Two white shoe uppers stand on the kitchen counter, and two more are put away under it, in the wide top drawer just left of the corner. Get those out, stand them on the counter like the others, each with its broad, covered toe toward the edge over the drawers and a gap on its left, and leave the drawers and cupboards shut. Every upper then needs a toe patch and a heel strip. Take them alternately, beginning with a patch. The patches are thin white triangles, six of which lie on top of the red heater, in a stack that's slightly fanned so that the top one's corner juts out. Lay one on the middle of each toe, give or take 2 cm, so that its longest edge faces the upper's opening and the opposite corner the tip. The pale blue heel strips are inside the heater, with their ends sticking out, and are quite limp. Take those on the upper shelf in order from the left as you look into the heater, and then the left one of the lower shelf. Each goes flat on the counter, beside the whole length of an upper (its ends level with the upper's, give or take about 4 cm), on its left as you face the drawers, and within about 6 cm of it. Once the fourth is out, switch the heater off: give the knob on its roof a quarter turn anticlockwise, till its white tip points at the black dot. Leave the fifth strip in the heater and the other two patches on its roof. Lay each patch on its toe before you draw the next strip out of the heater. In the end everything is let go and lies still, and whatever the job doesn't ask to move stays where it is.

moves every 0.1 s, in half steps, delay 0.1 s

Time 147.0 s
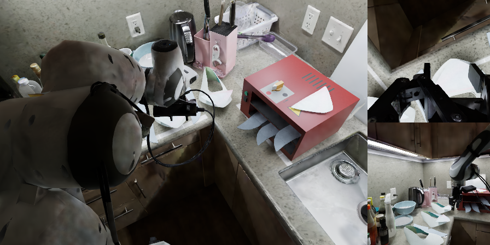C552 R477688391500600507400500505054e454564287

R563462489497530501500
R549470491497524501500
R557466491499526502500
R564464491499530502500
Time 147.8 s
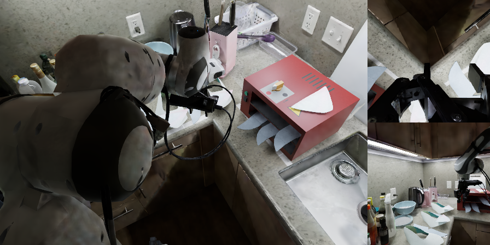C552 R496679390501600506405499531054e458563286

R557468493497528501500
R563466493497532501500
R550474495497526501500
R560472496497526501500
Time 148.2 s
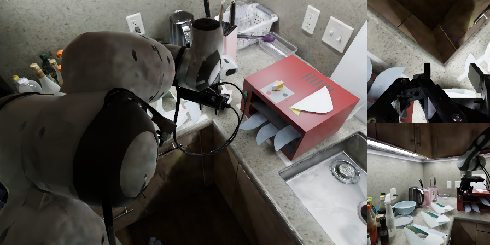C552 R505675389501600505410498544054e460563285

R566472498497530501500
R552480500498524499500
R560478503497528501500
R566478503497532501500
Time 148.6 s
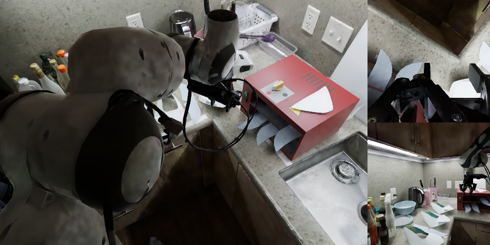C552 R515670388501600504417498555054e462563286

R551484504499526502500
R559482507499528502500
R565480506499532504500
R550486508499526504500
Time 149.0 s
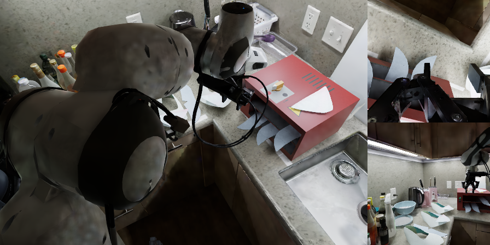C552 R524666387502600503425499566054e463564288

R561486507499528502500
R569486508499532502500
R582486508499538504500
R590484506499540504500
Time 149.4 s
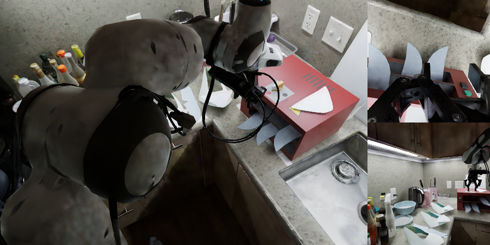C552 R534663386502600503435499576054e465566291

R594488508497540503500
R596492510497540501500
R595498512497540501500
R595502512497540501500
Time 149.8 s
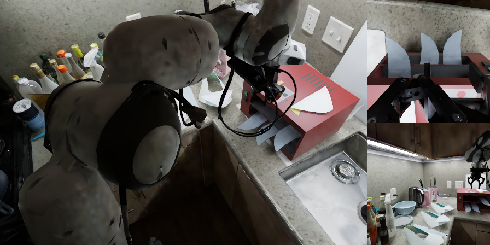C552 R548660385501600502451499587054e468570296

R597504513497540501504
R599506511497538501500
R572506513499528502500
R567506513499526502500
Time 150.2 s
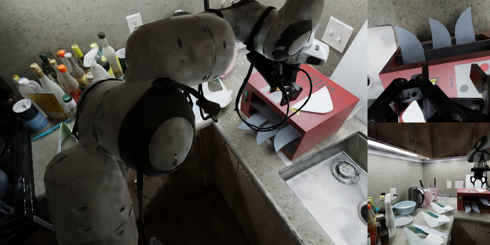C552 R559659385501600501466500594058e473575302

R561506513499524502500
R558504515499524502500
R546504513501518503500
R542504514501516503500
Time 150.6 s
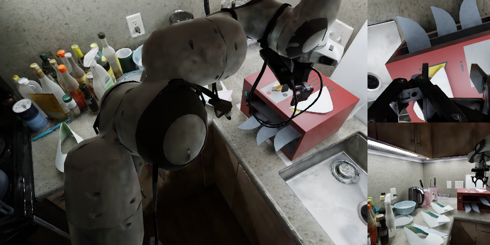C552 R569660385501600499478501597058e478580307

R536504512501516503500
R534502511502516501500
R532502512502514501500
R528502511504512501500
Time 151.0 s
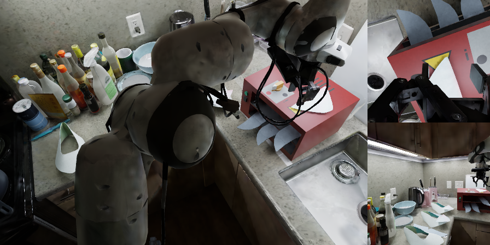C552 R574660385501600498484502599058e481584309

R526502511503512503500
R527502509503512503500
R527502509503510503500
R520504511503508503500
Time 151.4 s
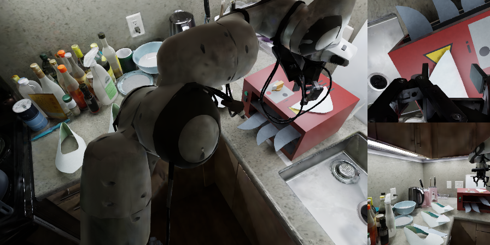C552 R577660385501600498488502599058e483586310

R515504511503506503500
R508504513504506501500
R506502513504504501500
R505502512504504501500
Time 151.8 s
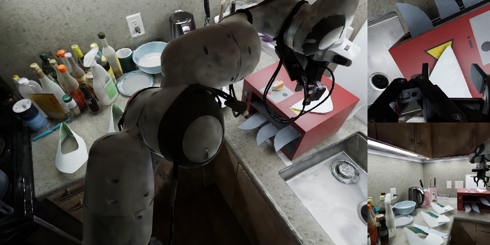C552 R578660385501600498490502599058e485587311

R505502510504504501500
R506502508
R504502506
R503502503
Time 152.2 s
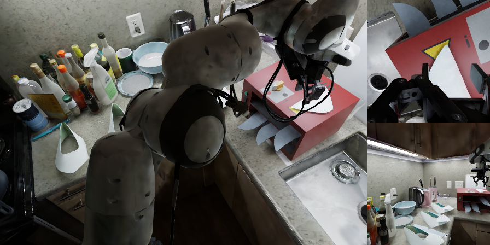C552 R579660386500600499491501600058e485588311

hold
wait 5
R501518498500498500500
R501536498500494500500
R501552498500494500500
